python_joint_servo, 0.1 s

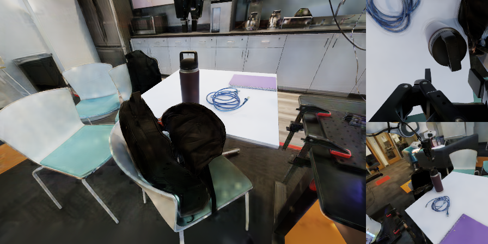R joints 15 20 -25 -97 11 117 -1, 656 -64 344, 3 3 -100, 21 98 3, 54. Camera 382 537 393, 40 -70 -59, -89 -44 -8
arm.servo_j([0.268, 0.348, -0.431, -1.685, 0.190, 2.040, -0.026])
arm.gripper.move(0.054)

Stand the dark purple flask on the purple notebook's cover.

arm.servo_j([0.290, 0.358, -0.432, -1.648, 0.160, 1.990, 0.042])
arm.gripper.move(0.055)
